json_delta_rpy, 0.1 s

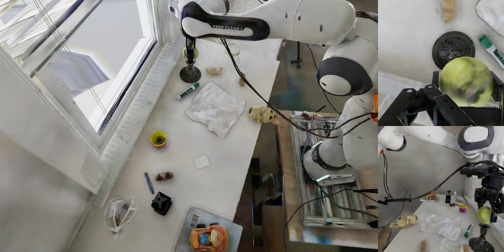R 574 -319 130, 0 0 -100, -2 100 0, 62. Camera 533 399 915, 3 -45 -89, -100 -7 0

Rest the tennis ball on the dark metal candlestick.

{"arm": {"position": {"x": 0.0, "y": 0.4, "z": -0.4}, "grip": 0.26}}
